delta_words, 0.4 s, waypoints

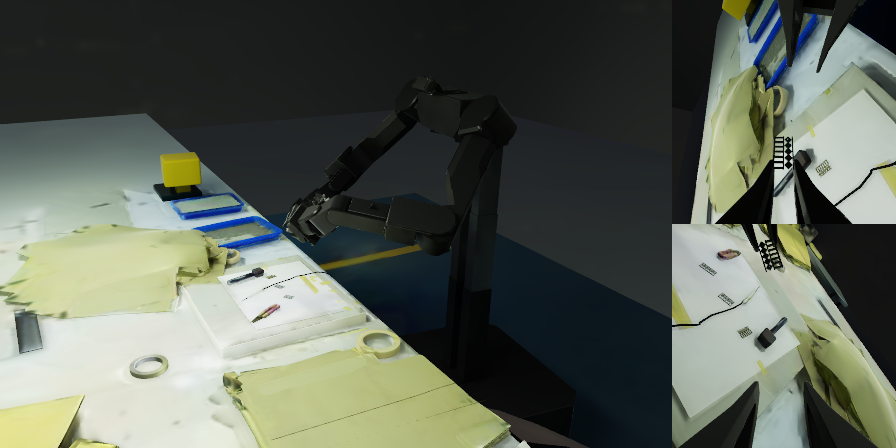R -143 684 1833, -55 29 -78, -71 -66 26, 34. L -127 642 1699, -56 46 69, 67 74 5, 15. Camera 819, 0 34 94, 100 0 0

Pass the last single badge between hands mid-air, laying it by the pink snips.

R left 10 down 7 away 17 tipnear 2 cw 10 tipright 13 open 1 L right 13 up 2 near 42 tipaway 10 ccw 15 tipright 5 close 6
